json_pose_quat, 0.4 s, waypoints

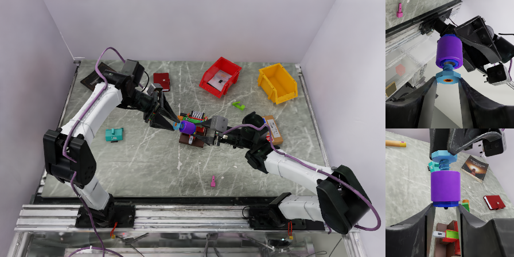R 240 -4 221, 23 97 -1, 89 -20 41, 33. L 242 67 259, -11 -85 -52, 33 -52 79, 32. Camera -200 28 953, 52 -3 -85, 0 -100 3
{"right": {"position": [0.240, -0.004, 0.221], "rotation": [0.313, -0.453, -0.549, -0.629], "gripper": 0.033}, "left": {"position": [0.242, 0.067, 0.259], "rotation": [0.473, 0.863, 0.121, -0.129], "gripper": 0.032}}

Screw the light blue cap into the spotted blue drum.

{"right": {"position": [0.240, -0.003, 0.221], "rotation": [0.313, -0.454, -0.548, -0.629], "gripper": 0.000}, "left": {"position": [0.243, 0.058, 0.253], "rotation": [0.474, 0.863, 0.121, -0.128], "gripper": 0.000}}
